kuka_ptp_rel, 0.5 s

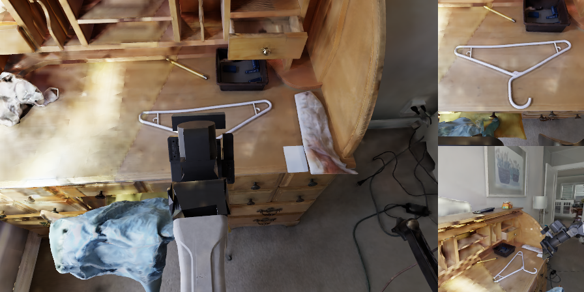R joints 1 91 79 -33 1 1, 416 7 341, 71 0 -71, -1 -100 0, 74. Camera 156 -11 912, 48 -3 -87, -6 -100 0

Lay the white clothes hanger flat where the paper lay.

END
